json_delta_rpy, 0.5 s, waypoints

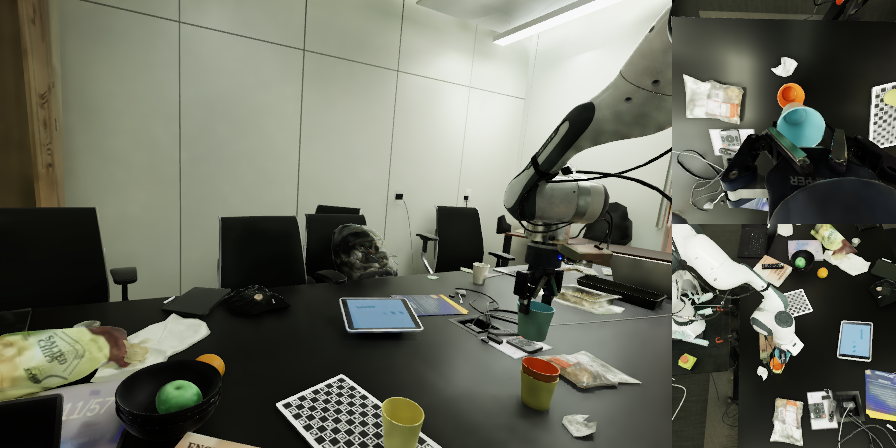R 512 -255 227, 0 0 -100, 0 100 0, 78. Camera 41 524 511, 89 -43 -13, -43 -90 6

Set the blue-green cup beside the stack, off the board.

{"arm": {"position": {"x": 82.4, "y": 5.6, "z": -90.6}, "rotation": {"roll": 0.1, "pitch": 0.4, "yaw": -0.1}, "grip": 0.43}}
